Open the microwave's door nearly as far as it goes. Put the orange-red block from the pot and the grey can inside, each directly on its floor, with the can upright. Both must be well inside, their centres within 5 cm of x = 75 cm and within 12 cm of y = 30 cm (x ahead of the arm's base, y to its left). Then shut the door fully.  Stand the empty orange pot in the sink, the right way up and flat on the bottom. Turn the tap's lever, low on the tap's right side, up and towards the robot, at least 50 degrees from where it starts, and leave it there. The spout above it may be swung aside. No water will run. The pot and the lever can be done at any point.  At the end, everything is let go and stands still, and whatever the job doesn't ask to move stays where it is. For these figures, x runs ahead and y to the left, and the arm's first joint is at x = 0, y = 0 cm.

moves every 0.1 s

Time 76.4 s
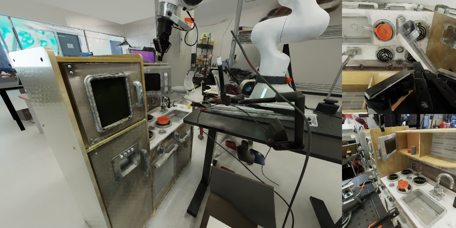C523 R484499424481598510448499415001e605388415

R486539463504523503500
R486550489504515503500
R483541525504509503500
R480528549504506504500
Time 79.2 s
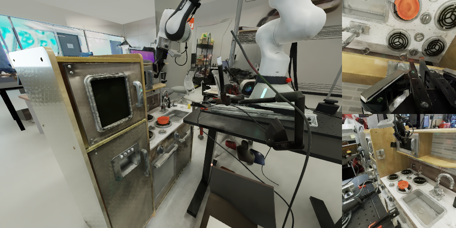C523 R476525460473595512470504405018e581399415

R536541512497465494521
R531543512497464494512
R526550509498464493517
R523558506499465492509
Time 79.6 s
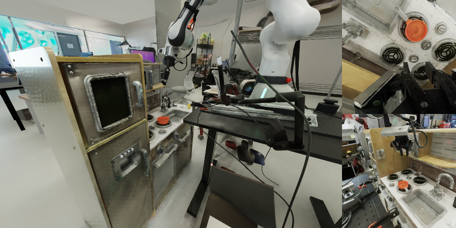C523 R488537465478598501509503400038e580400425

R518569504500465490509
R514577503501466488500
R508583503503467487500
R502587505505467487500e450556521
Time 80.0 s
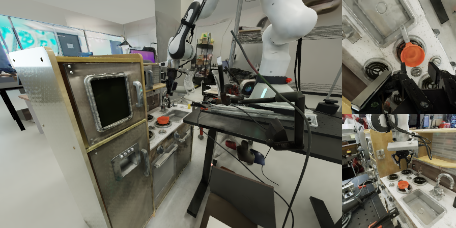C523 R497557466491600498545502411044e571408430

R497580505505471489500e453557517
R494573506504476491500
R491556507503483494500
R489541507502488497500
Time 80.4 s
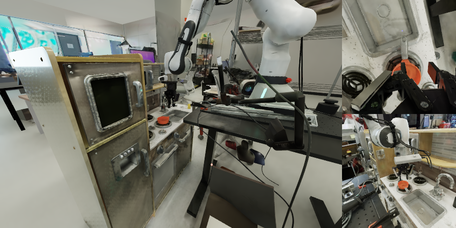C523 R500575466503600501566499425044e562419433

R487525506502494499500
R487515505
R488509504
R489507503
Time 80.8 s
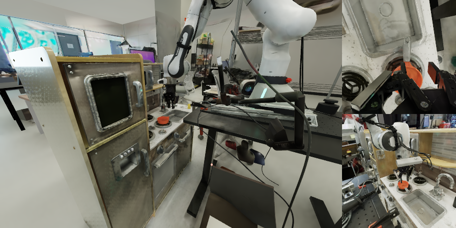C523 R499579467504600502569499428044e559423434

R490507503
R491507503
R493508502
R495507501
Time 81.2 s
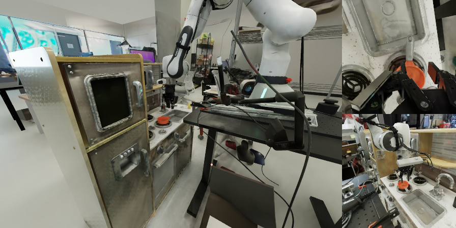C523 R497580468503600502569499428044e559424434

R497505501
R498502500
hold
R500498500
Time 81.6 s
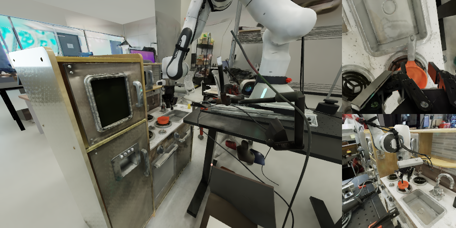C523 R496581468503600502569500428044e558426434

R501497500
R501498500
R501498500
R501498499
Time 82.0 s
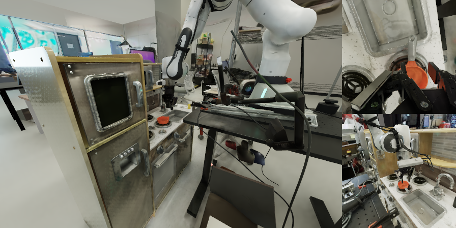C523 R496581468503600503569500427044e558426434

R501498499
R501498499
R501498499
R501498499
R501498499
R501498499
R501498499
R502498499
R502499499
R502499499
R503500499
R502500499
R502500499
hold
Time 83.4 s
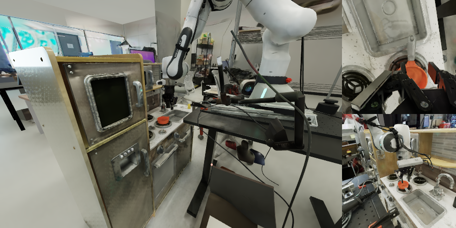C523 R496581468503600503569500427044e558425434

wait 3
R500504500
R500508501
R501520501
R501531502500501500500
R500540503
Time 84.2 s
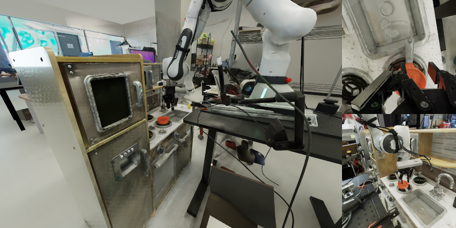C523 R498583467504600502568499427044e557427434

R497546504
R494544504
R490540504
R489532503
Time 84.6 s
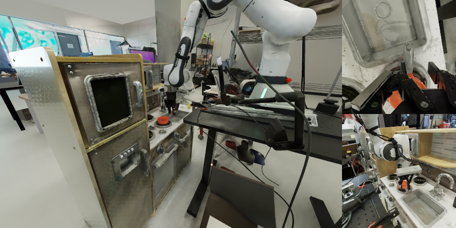C523 R500592468505600503568499427044e554433435

R488525503
R488518503
R489513503
R490511503
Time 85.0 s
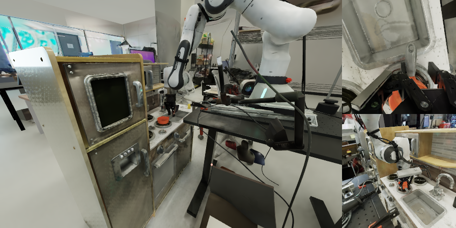C523 R500595468504600504568500427044e553436435

R490510502
R492510502499501502460
R495508502499500501460
R498506501499500500460
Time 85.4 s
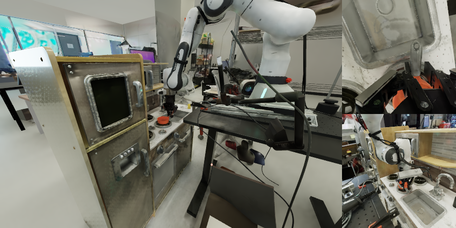C523 R498597468503600502567500426026e552438437

R499502500500499500470
R500499499500499500479
R500498499500499500482
R501498499500499500482
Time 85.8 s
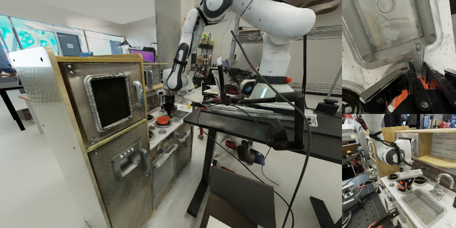C523 R497598468503600502567500426018e552439437

R501498500500499500482
R501498500
R501498500
R501498500
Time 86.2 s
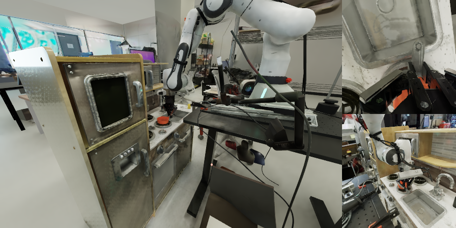C523 R497598468503600502568500426018e552439437

R501498500
R501492500
R501486500
R504469505500501500490
R508454510500502499490
R524455531500507499490
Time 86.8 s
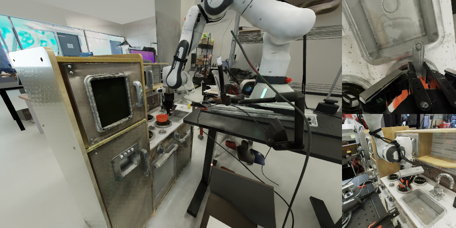C523 R495594470501600503567501426018e553437437

R539462548499511498490
R551476562499514497490
R556487568498514497490
R550506561498513497490e519502540
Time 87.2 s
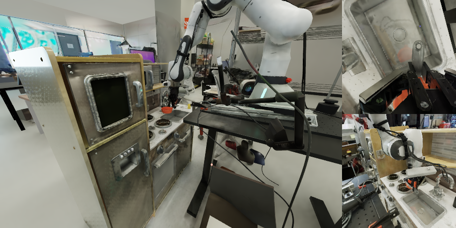C523 R507586491502600504557502418018e560430446

R543521551498512498490e513515539
R527534530498508498490
R513544514498504499490
R500541504
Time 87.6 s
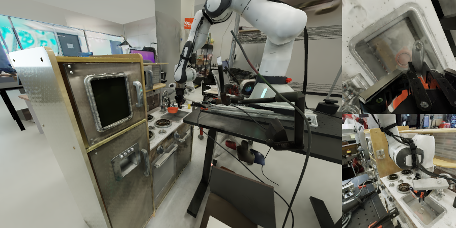C523 R518593501503600501549499413018e563434455

R494535500
R493522500
R493512502
R494505504
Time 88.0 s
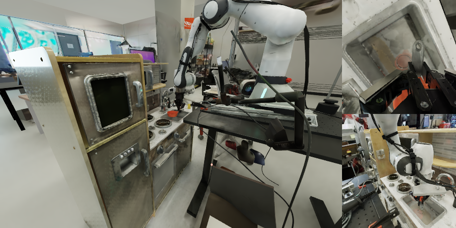C523 R517600500503600501549499413018e561440456

R496502504
R497502503
R499503502
R499503501
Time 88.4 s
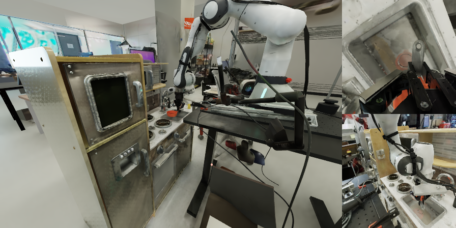C523 R516600501503600501549500413018e561441457

R500503501
R500502501
hold
hold
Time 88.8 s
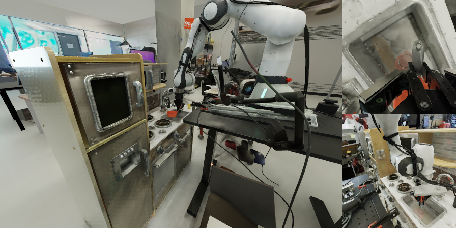C523 R516600501503600501550500413018e561441457

hold
hold
hold
hold
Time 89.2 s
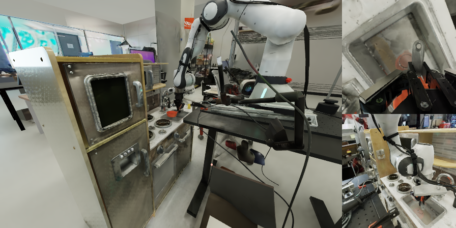C523 R516600501503600501549500413018e560442457

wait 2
R501507499
R501515499
R501528499
R500538500
R499542502
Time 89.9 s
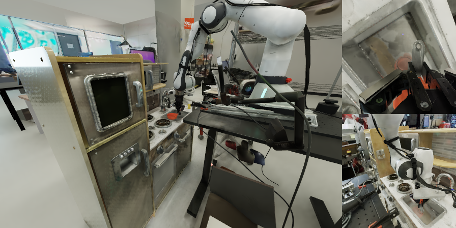C523 R517606500504600500549498413018e560446458

R497542504
R495535505
R494529505
R494521505
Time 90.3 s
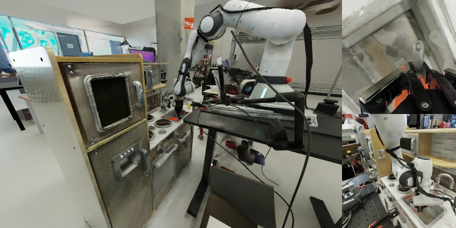C523 R517616500505600499549497413018e558455459

R494514505
R495509505
R496505504
R497503504502500501523
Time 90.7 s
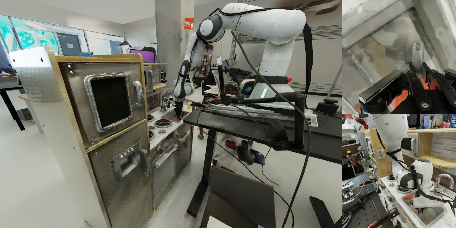C523 R517619500505600500549497413018e558458459

R497502503502500501523
R497502503502500501523
R498502502502499501514
R499502502
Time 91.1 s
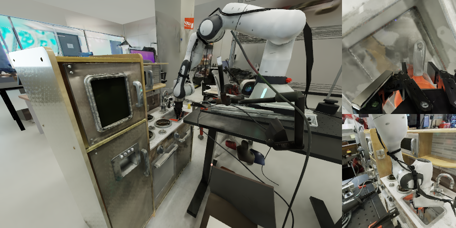C523 R516619501504600500549498413041e558458459

R500502501
hold
hold
hold
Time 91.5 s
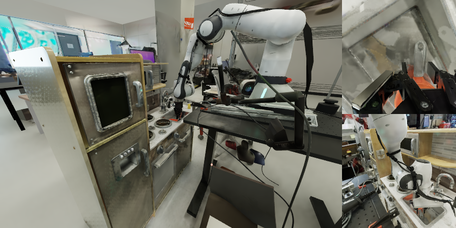C523 R516619501503600501549499413041e558458459

hold
hold
hold
R501493502
R501487501
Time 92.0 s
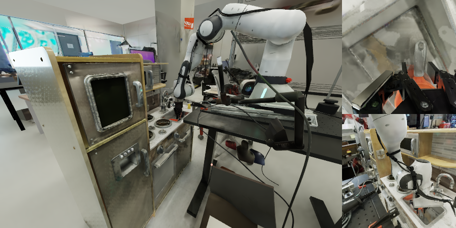C523 R516619501503600502549500413041e558458459

R500471500
R501456499
R503440496
R507429493
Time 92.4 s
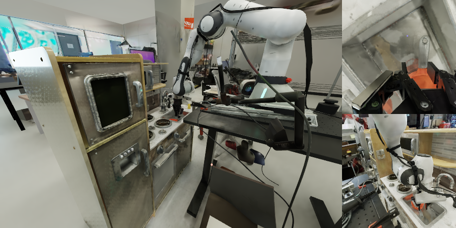C523 R513611504502600504550503413041e558451458

R512416488497502498500
R516408484497502498500
R519406481495508501525
R521407478494513503525e545414487
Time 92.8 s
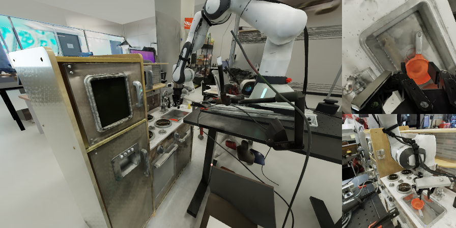C523 R512588504500600504547504412049e563433455

R523419477493516504539e546424489
R523430477493516505529
R521448478493513504525
R518463479494510503516
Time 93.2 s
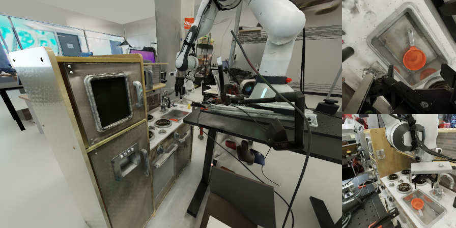C523 R515570503495600502534504406085e572418452

R514477481495507502506
R511487483495504501500
R508492485496503500500
R507494487496502500500
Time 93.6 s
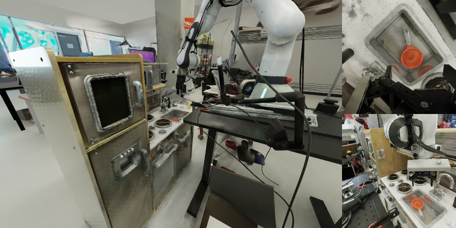C523 R517567501494600501532503405088e575414451

R506493488496502500500
R506493488496502500500
R505493490497501500500
R504493493
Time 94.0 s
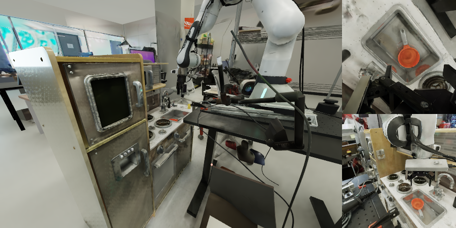C523 R517566499494600499530500405088e576413451

R503495496
R502498498
hold
R500502501
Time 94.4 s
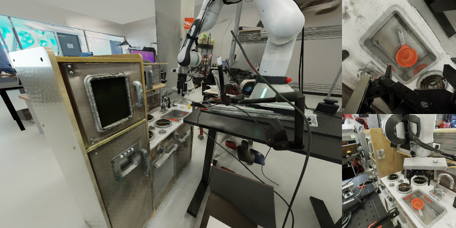C523 R518565498494600498530500404088e577412450

R499502502
R499502502
R499502502
R499502502
R498502502
R498502502
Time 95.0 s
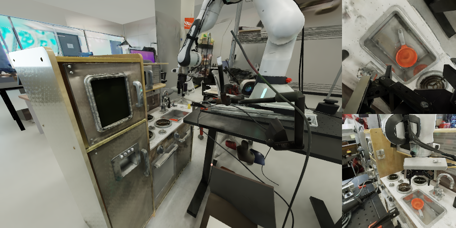C523 R518565498494600498530500405088e577412450

R498502502
R498502502
R498502502
R498502502
R498502502
R498502501
R499502501
